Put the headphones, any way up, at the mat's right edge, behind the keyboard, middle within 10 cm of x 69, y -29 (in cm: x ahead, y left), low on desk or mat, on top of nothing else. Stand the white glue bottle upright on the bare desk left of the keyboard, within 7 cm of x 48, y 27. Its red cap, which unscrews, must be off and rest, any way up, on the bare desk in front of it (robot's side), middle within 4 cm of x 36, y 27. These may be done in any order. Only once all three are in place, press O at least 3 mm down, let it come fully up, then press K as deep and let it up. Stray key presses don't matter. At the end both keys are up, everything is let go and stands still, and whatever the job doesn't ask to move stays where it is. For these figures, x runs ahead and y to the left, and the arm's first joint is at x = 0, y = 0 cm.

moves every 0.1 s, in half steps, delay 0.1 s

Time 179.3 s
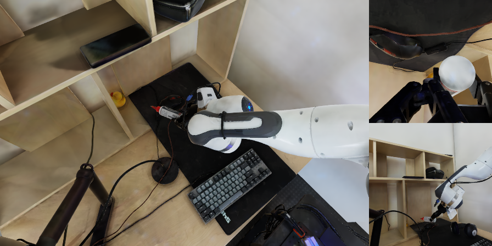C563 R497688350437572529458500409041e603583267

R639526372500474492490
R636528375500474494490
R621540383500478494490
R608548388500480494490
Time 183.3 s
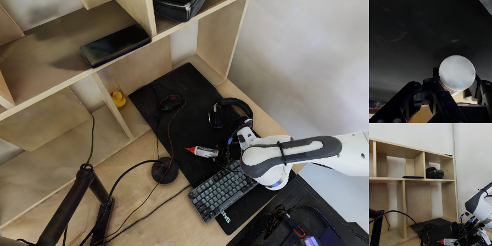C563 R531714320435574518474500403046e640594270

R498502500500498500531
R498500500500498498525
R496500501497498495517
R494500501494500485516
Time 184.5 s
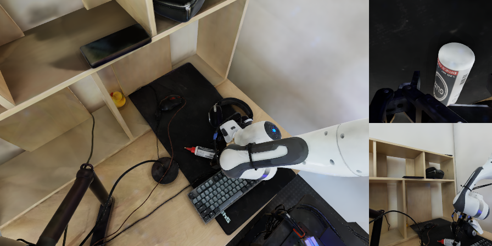C563 R529713321463592509475500403088e602572258

R490500502489502455500
R492514502488500451500
R494524501485500450500
R495530503485500448500
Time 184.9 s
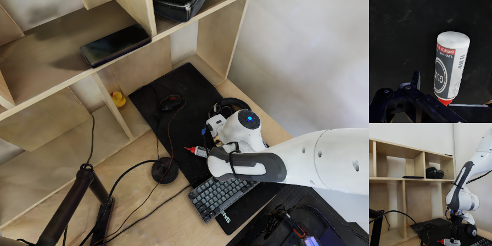C563 R527709320485599504475500403088e585567248

R494536508484500446500
R490542511486498446500
R487548514486498446500
R483554515486498446500
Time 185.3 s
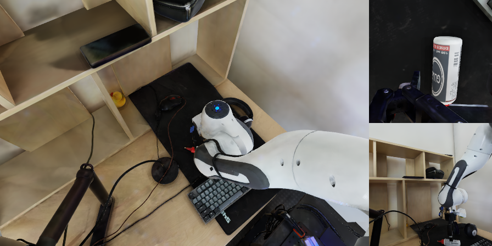C563 R527707320512599497474500404088e575571245

R481554515484498444500
R479556516484496444500
R477556516484496444500
R477558516485496450500
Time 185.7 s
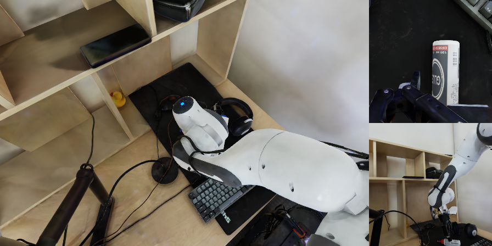C563 R527707320538592490473501404088e565582247

R477558514486496454500
R479560514487496466500
R480558511489494474500
R484556508492494484500
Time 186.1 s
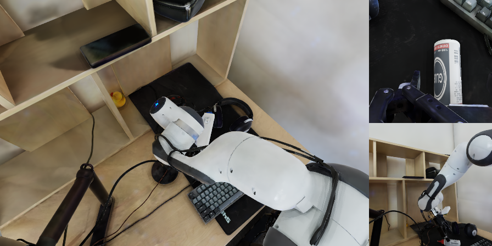C563 R525708321555582486473502404088e557595250

R488552503494494491500
R489548499493494496500
R492546494493496498500
R494544491493496498500
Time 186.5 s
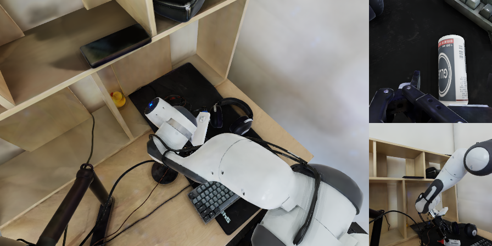C563 R525709323558580486473503404088e555601251

R494544491494496500500
R496538491494496500500
R496526493494496501500
R497512497
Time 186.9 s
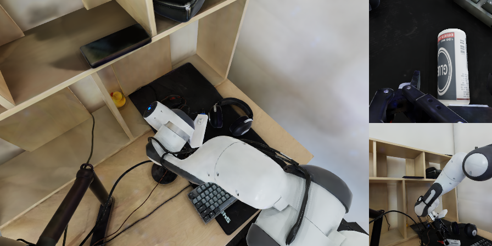C563 R524715322560579486475502403088e554605252

hold
R498492499
R500492498
R503494497
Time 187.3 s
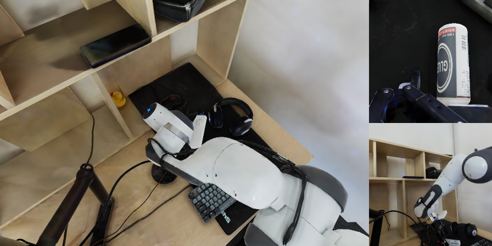C563 R523715322559579486476501403088e554606252

R505496497
R505496497
R503496495
R503496495
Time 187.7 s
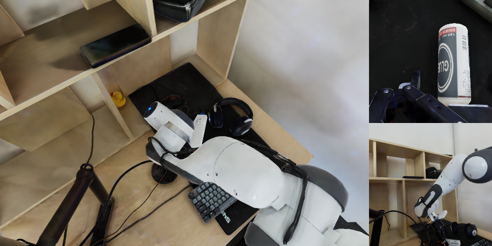C563 R524715323558580485475500403088e554606252

R502498493
R502498493
R502500493
R501500496
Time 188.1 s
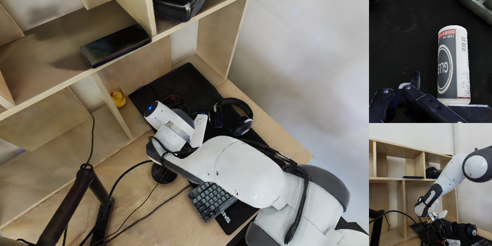C563 R524715322559580485475500403088e554605252

hold
R498502499
R496502499
R496502501
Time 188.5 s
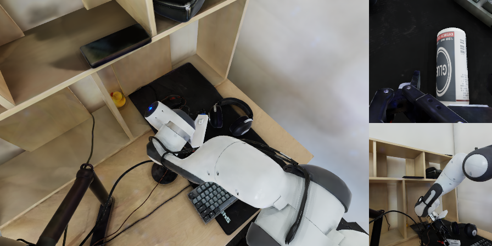C563 R524714322559579484475499403088e554605252

R496502501
R497502503
R499502502
R499502504
R499502504
hold
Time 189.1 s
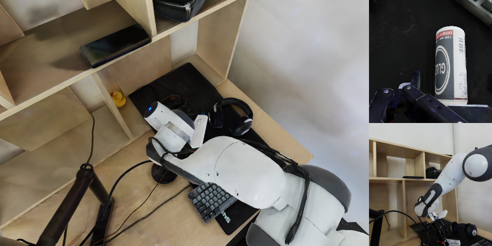C563 R524715321558580485475500403088e554605252

hold
hold
R497504503500500500483
R493506504500500500483
R491508504500500500467
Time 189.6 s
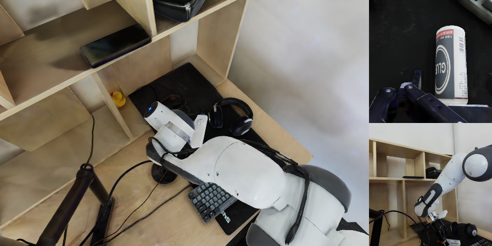C563 R524715322558580485475500403076e554605252

R487510505500500500477
R489510505501502498460
R489510507501502498460
R491510506501502498460
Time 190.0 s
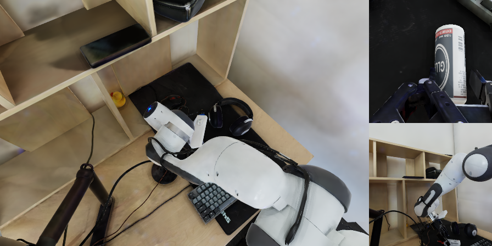C563 R523715321558580485475499403041e554605252

R491510506501502498460
R493510506501502498460
R493510506501502498460
R493500506
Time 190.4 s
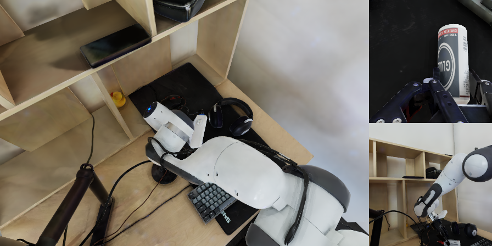C563 R523715321558580485475500403040e554605252

R493488506
R498456499501498504490
R501424489502496510490
R510388473505492519490
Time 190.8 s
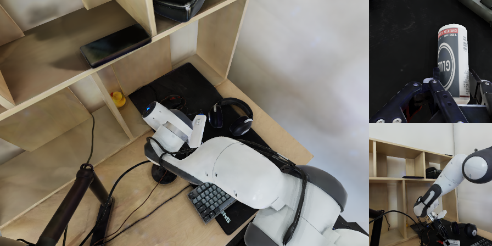C563 R522714322558580485475500403040e555602251

R517358454505488528490
R526364446504486526490
R534382440501486520490
R534424446499488513490
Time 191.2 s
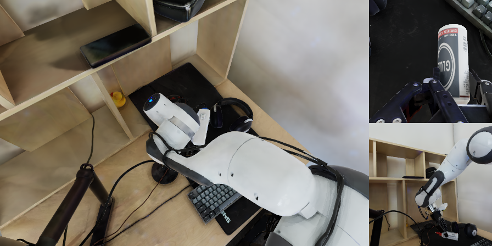C563 R521697320549587490477501403040e559588247

R531460459500490506490
R526484473499492504490
R522492482500492502490
R517490487500492502490
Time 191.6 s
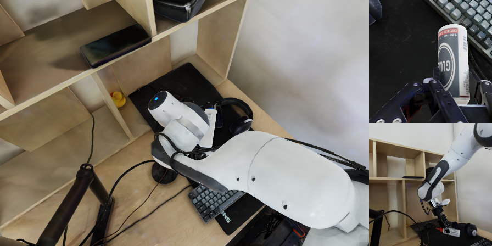C563 R523694316547588489478500402040e563579243

R514486490500492502490
R514482490500494502490
R512486491
R511492493
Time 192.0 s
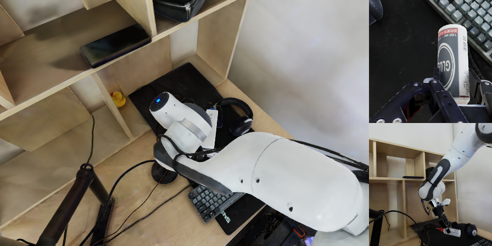C563 R524692316546588491481500402040e564577242

R507500496
R502506500
R499508502
R497506503
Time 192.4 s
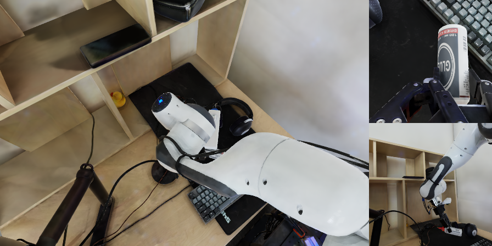C563 R525692314546588491482500402040e565575241

R497504505
R497504505
R497504505
R497504505
R497504505
R497504505
R497502505
R497500505
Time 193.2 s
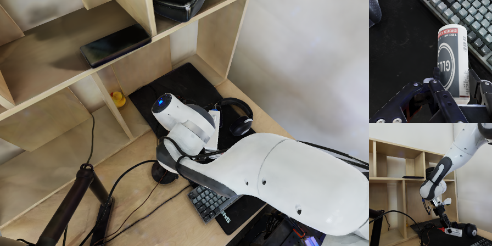C563 R525692314546588491482500402040e565576241

R497498505
R499498504
hold
hold
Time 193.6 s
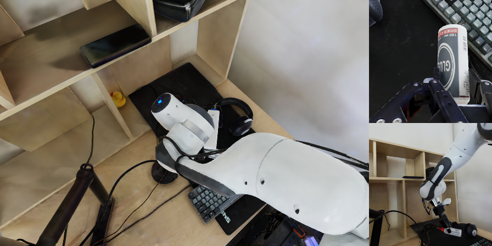C563 R524692315546588492482500402040e565576241

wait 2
R500496492499498502490
R498492484498496507490
R489482464495490520490
R482474445491484531490
R476462421488480544490
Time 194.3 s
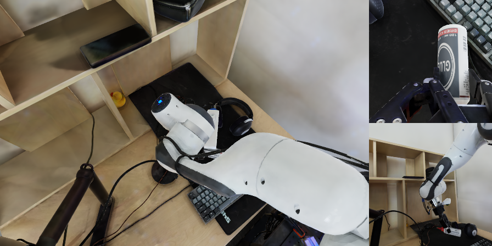C563 R523692315543590493485499401040e567574240

R478454404486480551490
R482448395486478553490
R485446390487478555490
R487448390487476555490
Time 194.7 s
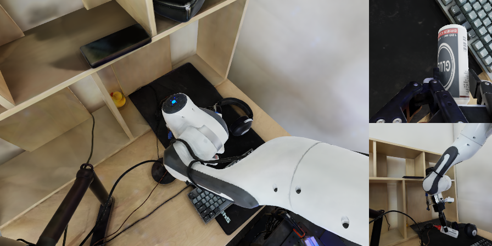C563 R517687305522597491497491400040e575565235

R487452390487476555490
R488454394488478552490
R488456396488478552490
R485462399491478554490
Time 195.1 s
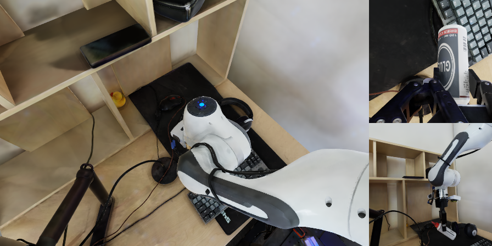C563 R512681293499599485511485402040e585556228

R482466402491478554490
R476478403493478553490
R470488406494478551490
R465500408494480551490
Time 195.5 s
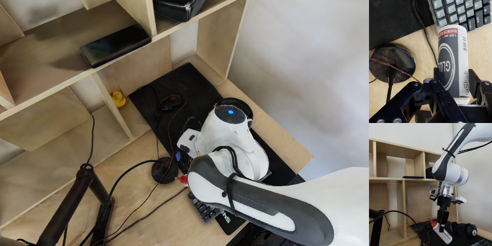C563 R506677280476594476527483405040e590552223

R459510411494480551490
R456520414496480549490
R455524419496480549490
R451530421496482549490
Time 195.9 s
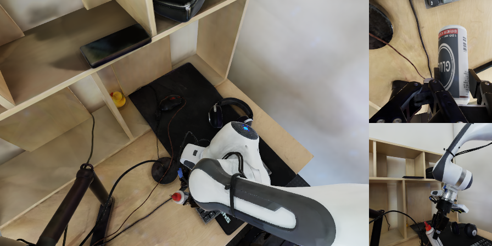C563 R498679266457584467542486410040e590552221

R449534426496482549490
R449538428495482547490
R449540428493482545490
R453552437493486537490
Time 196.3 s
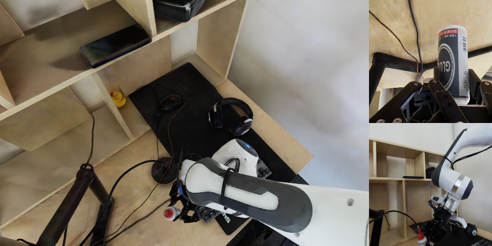C563 R489684254442570459553495416040e586554224

R456562449495490530490
R465572466497494521490
R469578477499498513490
R479570489500500508490
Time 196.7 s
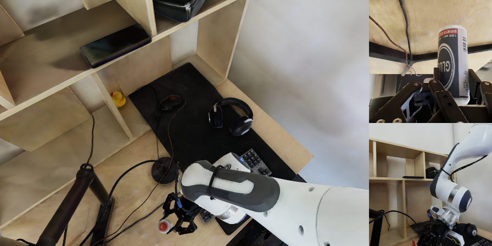C563 R484694247437563454559499419040e579559230

R485560498
R491546504
R495536505
R497526505
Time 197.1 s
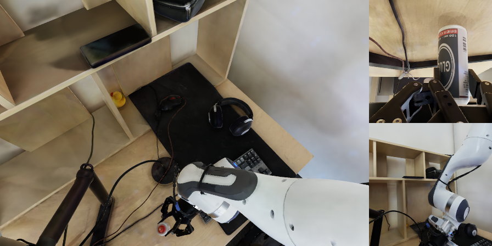C563 R482701246437561452560499420040e575564235

R501520504502506501490
R501512506502506501490
R503508505502506500490
R503506505
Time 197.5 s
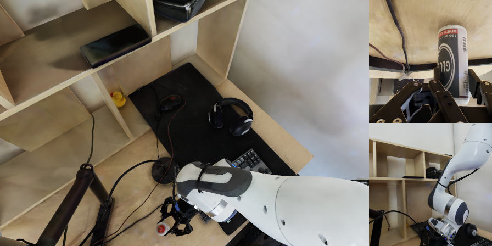C563 R481703246436560452559499420040e573566236

R505504505
R505504503
R507504502
R506504499
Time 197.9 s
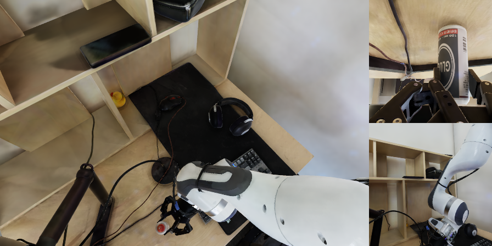C563 R481704247435561454558499418040e573566237

R507502496
R507500496
R505498497
R505498497
